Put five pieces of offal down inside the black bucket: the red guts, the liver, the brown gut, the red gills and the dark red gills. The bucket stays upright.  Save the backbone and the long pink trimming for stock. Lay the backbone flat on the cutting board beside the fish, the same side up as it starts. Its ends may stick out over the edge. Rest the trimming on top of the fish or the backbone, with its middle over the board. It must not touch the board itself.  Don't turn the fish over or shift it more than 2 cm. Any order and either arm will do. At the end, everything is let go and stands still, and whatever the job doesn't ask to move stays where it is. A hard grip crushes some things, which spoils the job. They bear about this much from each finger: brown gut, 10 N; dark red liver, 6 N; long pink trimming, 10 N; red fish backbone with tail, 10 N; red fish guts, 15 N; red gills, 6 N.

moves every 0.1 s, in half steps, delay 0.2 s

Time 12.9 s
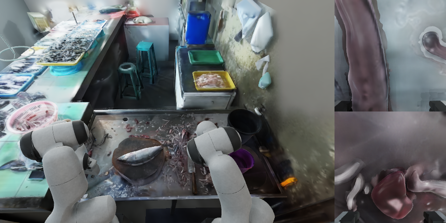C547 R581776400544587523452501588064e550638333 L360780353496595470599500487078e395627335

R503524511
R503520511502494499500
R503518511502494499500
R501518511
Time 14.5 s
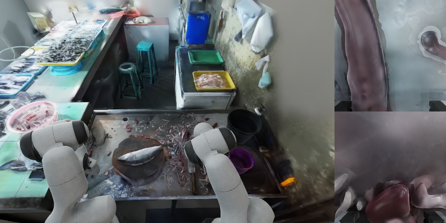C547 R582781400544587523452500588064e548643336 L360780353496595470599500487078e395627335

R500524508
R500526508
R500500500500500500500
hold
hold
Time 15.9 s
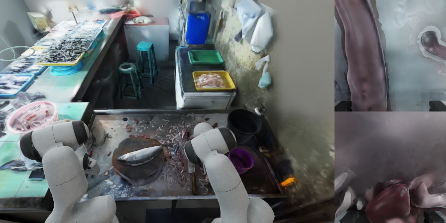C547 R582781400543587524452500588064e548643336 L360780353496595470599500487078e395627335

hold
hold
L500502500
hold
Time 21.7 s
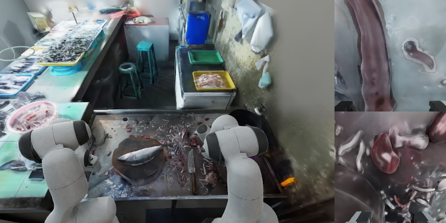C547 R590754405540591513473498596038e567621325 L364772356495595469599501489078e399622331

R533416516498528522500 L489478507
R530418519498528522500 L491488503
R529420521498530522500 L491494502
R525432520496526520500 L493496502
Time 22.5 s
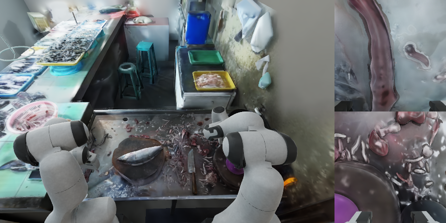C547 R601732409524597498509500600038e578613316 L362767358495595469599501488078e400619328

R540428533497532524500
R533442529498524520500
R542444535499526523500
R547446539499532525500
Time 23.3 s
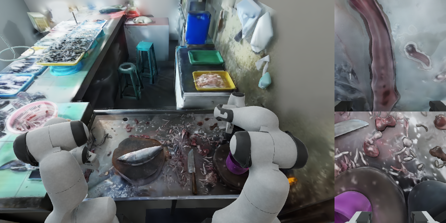C547 R614715414506599490539507592038e584613315 L362767358495595469599501488078e400619328

R558490557500528521500
R563494563499530523500
R554496558498526520500
R565498563500530521500
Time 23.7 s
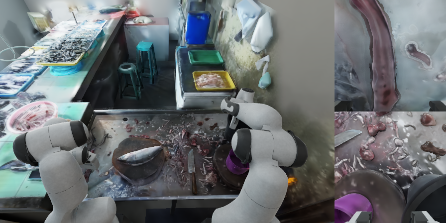C547 R622712418495599489552512585038e588616319 L362767358495595469599501488078e400619328

R570500567500532521500
R561500562501528519500
R568502564500530521500
R566502564500530521500
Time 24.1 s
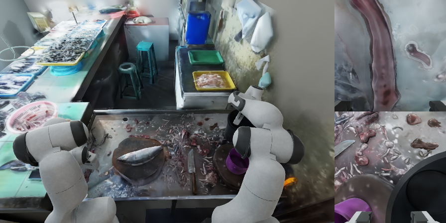C547 R631712424485598489563518575038e594623325 L362767358495595469599501488078e400619328

R564500565502528520500
R548500554504520516500
R541500550504516514500
R534500546504516514500
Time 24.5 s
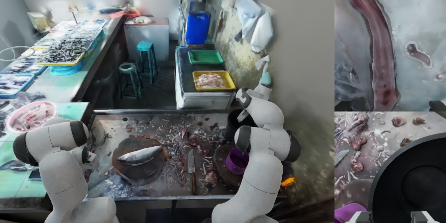C547 R640712429477597490572524565038e599630331 L362767358495595469599501488078e400619328

R533496543504514514500
R532496541504514514500
R529496536505512512500
R527496535505510512500
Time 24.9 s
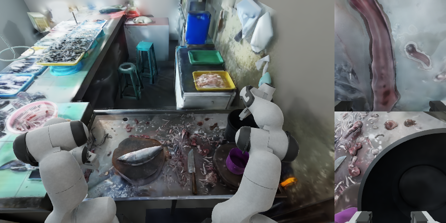C547 R644712432473596490575527560038e603636334 L362767358495595469599501488078e400619328

R524496532505508510500
R524496532507508511500
R522496530507508511500
R517496526507506511500
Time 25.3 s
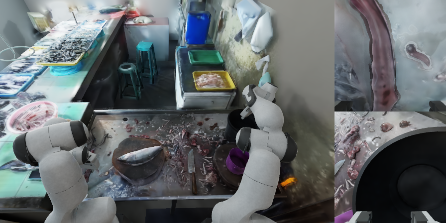C547 R647713434471595490577529556038e606641336 L362767358495595469599501488078e400619328

R514496523508504509500
R511496520508502509500
R507494517506502508500
R506492516506502508500
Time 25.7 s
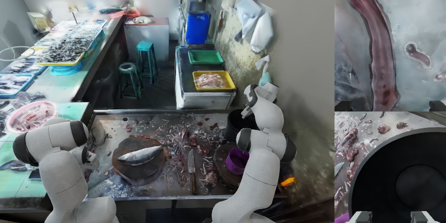C547 R648713436470595491578530555038e607644337 L362767358495595469599501488078e400619328

R506492516508502507500
R509494513507502506500
R506498508
R503500503
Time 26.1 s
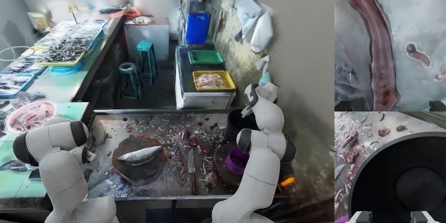C547 R649712437467594493578531554038e609645337 L362767358495595469599501488078e400619328

hold
hold
hold
hold
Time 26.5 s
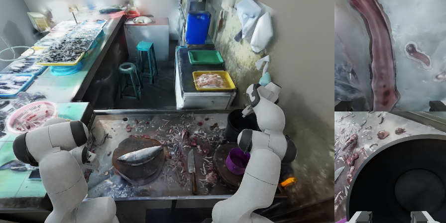C547 R649712438466594495578531554038e610646337 L362767358495595469599501488078e400619328

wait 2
L499506498
L497510495
L496516493500502500500
L494520492
L495526490
L493530489
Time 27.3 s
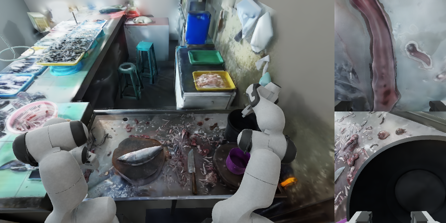C547 R649712438466594495578531555038e610646337 L362767357495595469599501488078e400619328

L493532489502506501500
L492532491502506501500
L492532491502506501500
L492534491502506501500
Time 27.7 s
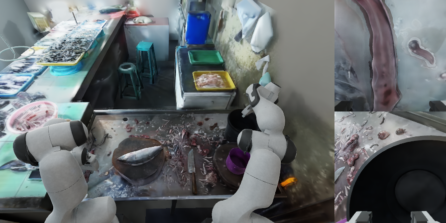C547 R649712438466594495578531555038e610646337 L361769356495595469599501488078e399620329

L492534491502506501500
L492534491502506501500
L492534491502506501500
L492532493502506501500
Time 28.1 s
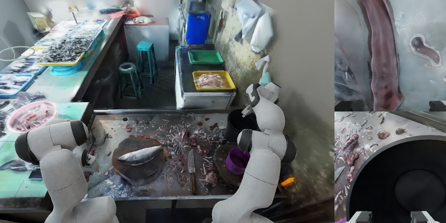C547 R649712438466594494578531555038e610646337 L361772355495595469599501487078e398622330

L491534495502506501500
L492534498
L492536500
L492534500
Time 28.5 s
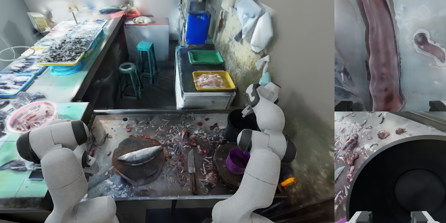C547 R649712438466594494578531555038e609646337 L360774354495595469599501486078e397624332

L491534502
L491532502
L493530504
L493530504
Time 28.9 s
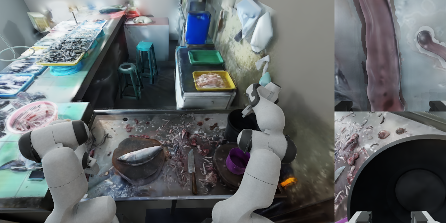C547 R649712437466594494578531555038e609646337 L360777353495595469599501486078e396625334

L493528504
L493526504
L493524502
L493524502
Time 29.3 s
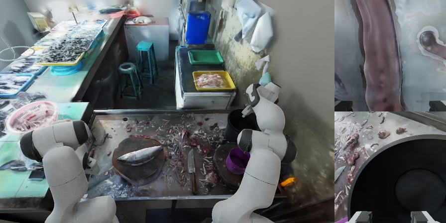C547 R649712437466594494578532555038e609646337 L360779353494595469599501486078e396627335

L493524502
L493524502
L493524502
L493524502
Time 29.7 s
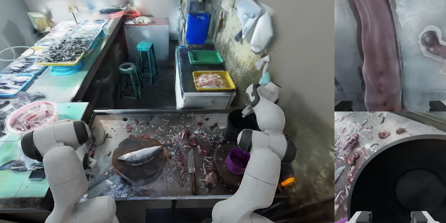C547 R649712437466594494578532555038e609646337 L360780353494595469599501486078e396628335

L493524502
L495524503
L495524503
L495524503
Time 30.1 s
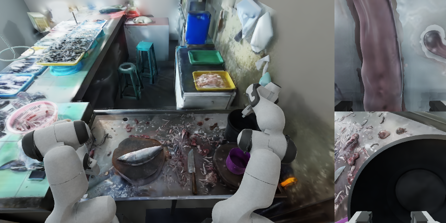C547 R649712437466594494578532555038e609646337 L360781353494595469599501485078e395628336

L493526502
L493526502
L493528502
L493528502
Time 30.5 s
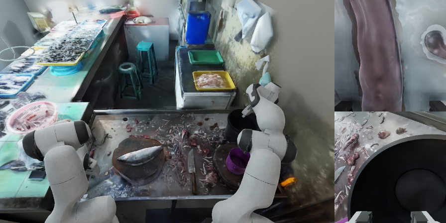C547 R649712437466594494578532555038e609646337 L360782353494595469599501485078e395629337

L500500500500500500500
hold
hold
hold
L500498500
L500496500
L500496500
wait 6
L501498498500500500460
L501498498500500500460
L501498498500500500475
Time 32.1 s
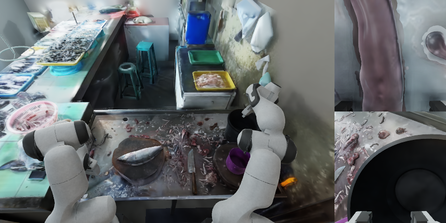C547 R649712437466594494578531555038e609646337 L360781353494595469599501485062e395629337

hold
hold
hold
hold
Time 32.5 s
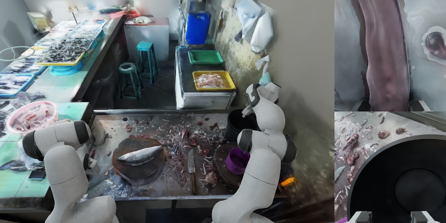C547 R649712437466594494578531555038e609646337 L360781354495595469599501485036e395629337

hold
R474502488503490497539 L500490500
R447502476504480493539 L499480504
R445500473502482494524 L501482504
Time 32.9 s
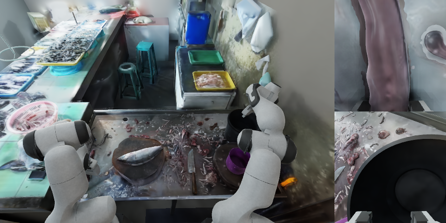C547 R649712438467594495577531556053e608644337 L360781353494595469599501485036e396628336

R429494460502478494500 L500472506
R423490450504476495500 L502466507
R416492439504472493500 L502460507
R431492446504480495500 L501466504
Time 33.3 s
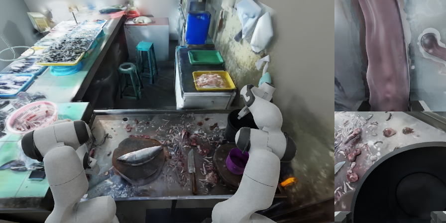C547 R641713436472596493572526565078e603638335 L360778354494595469599501485036e396626335

R425492442504478495500 L501478502
R420494440504476495500 L500488500
R413496436506472493500
R428496447504478495500
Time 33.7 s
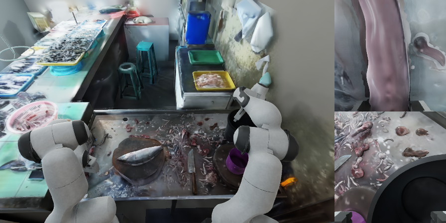C547 R630713431477597491564522574078e597628330 L361774355495595469599501486036e398623332

R425498444506476495500
R423502443506474495500
R417506442506472493500
R413518441507470492500
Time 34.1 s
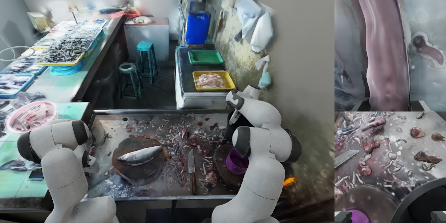C547 R619713425482598491554518582078e591621324 L361774355495595469599501486036e398623332

R413526443507468490500
R419532444507468492500
R426542448507468492500
R433552453507468492500
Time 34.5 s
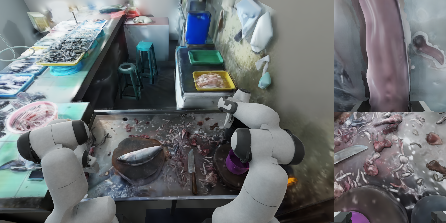C547 R607717420488599491540513591078e587616319 L361774355495595469599501486036e398623332

R438558456507468492500
R441564459507470492500
R444568462507470492500
R448570466507470490500
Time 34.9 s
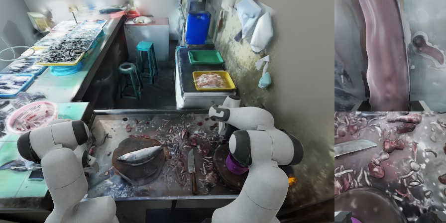C547 R597726414494600493524508597078e583614317 L361774355495595469599501485036e398623332

R462552474504478493500
R463556476504478493500
R462564480504476493500
R456576480506474493500
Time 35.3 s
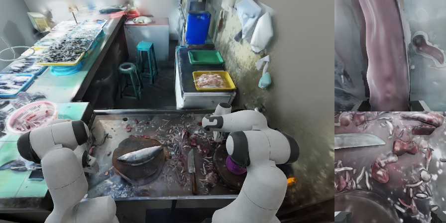C547 R589735410500600495510505599078e581614318 L361774354494595469599501485036e398623332

R463564485504480495500
R463570485504480495500
R466574488504476493500
R466580488505474491500
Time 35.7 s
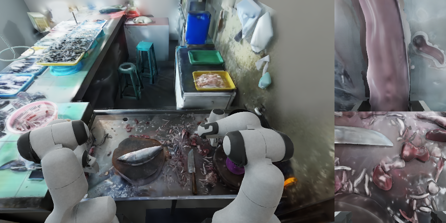C547 R583744407504600498497502600078e579616320 L360774355494595469599501485036e398623332

R474568490504482495500
R483566495503490497500
R496558501
R503554503
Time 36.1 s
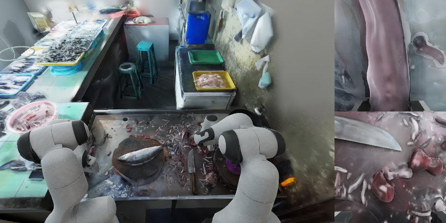C547 R578754404507600501484501599078e577620324 L360774355494595469599501485036e398623332

R507550504
R507544506
R506538508
R505534510
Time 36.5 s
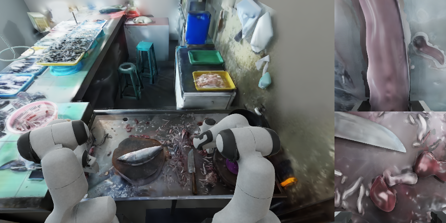C547 R577760403507600501482500598078e576623327 L360774355494595469599501485036e398623332

R505532512
R504530514
R504532514
R504526514
